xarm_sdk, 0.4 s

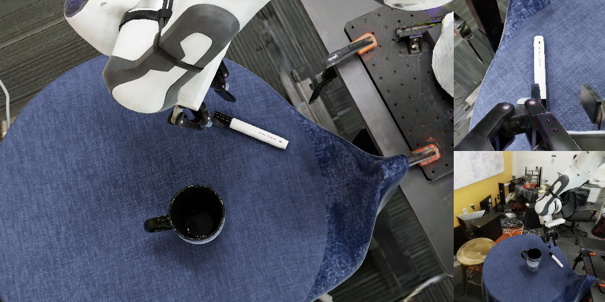R 409 -113 110, -37 45 -81, 77 64 0, 45. Camera 543 178 1288, -9 -19 -98, -90 44 0
arm.set_servo_cartesian([408.8, -113.4, 109.6, -179.9, -35.9, 129.5])
arm.set_gripper_position(439)

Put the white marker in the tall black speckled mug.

arm.set_servo_cartesian([403.3, -122.0, 47.9, -179.7, -40.4, 130.0])
arm.set_gripper_position(486)
